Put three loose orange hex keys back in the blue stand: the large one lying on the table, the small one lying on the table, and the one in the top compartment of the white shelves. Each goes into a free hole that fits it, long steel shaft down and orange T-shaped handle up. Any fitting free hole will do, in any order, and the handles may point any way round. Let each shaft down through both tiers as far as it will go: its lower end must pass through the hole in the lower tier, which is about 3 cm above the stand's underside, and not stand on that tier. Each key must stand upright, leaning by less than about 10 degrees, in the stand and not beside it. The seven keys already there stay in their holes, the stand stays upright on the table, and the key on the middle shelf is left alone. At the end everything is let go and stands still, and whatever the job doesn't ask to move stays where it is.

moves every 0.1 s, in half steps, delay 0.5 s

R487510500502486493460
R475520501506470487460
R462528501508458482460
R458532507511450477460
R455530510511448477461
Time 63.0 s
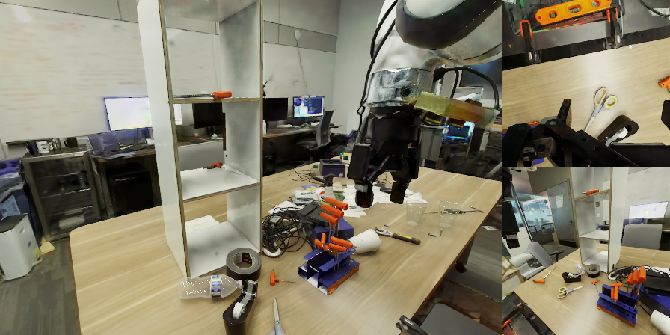C517 R557550345492598484412485454082e630470256

R454528515511446479469
R452524516512446481478
R451524516512446481486
R451524516513446482495
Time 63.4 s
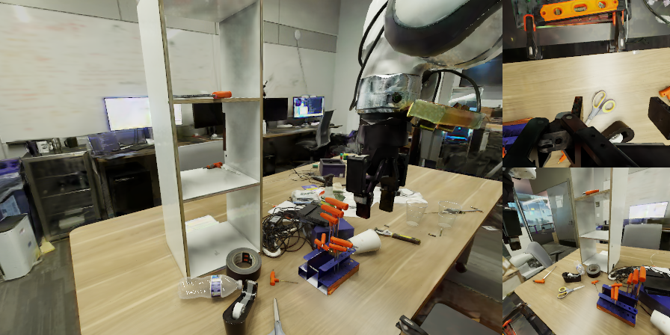C517 R554553343498599486418491443058e629469259

R449526517513444482500
R448528515513444484500
R447528513513444484500
R445530512513446484500
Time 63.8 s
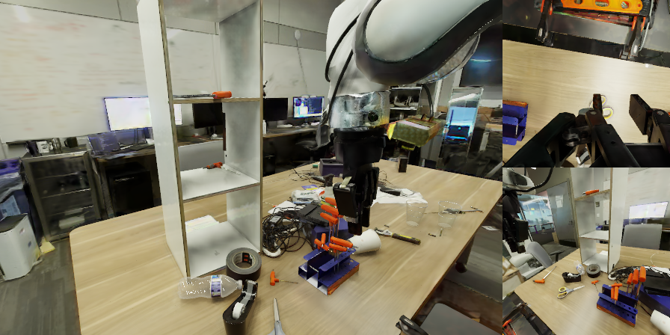C517 R548559343511599493435502424026e625464266

R443530513512446485500
R440532512512446485500
R438534512512444485500
R438536510511444483500
